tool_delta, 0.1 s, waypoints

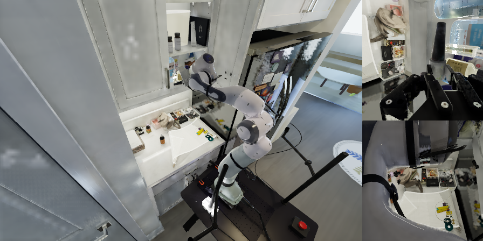R 24 512 1045, -39 70 60, -38 -71 59, 29. Camera 1099, 0 66 75, 100 0 0

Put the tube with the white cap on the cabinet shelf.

R497523534502501501471
